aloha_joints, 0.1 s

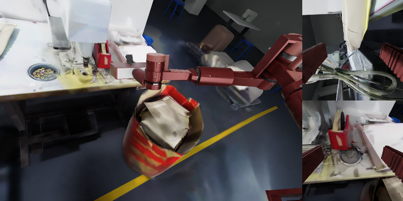R joints 44 57 -18 -98 25 66 91, 814 -313 142, 87 -10 -48, -7 -99 8, 88. L joints 32 78 -73 -88 6 26 67, 821 411 65, 97 -11 -21, -21 3 -98, 77. Base. Head -35 55. Camera 323 -25 572, 44 -55 -71, -42 -83 37
[0.554, 1.359, -1.272, -1.536, 0.110, 0.455, 1.170, 0.83, 0.765, 0.998, -0.318, -1.719, 0.440, 1.158, 1.590, 0.96, 0.000, 0.000, 0.000, -0.610, 0.960]

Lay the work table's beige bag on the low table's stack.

[0.554, 1.359, -1.272, -1.536, 0.110, 0.455, 1.170, 0.84, 0.694, 1.079, -0.285, -1.651, 0.343, 1.204, 1.691, 1.00, 0.000, 0.000, 0.001, -0.610, 0.960]
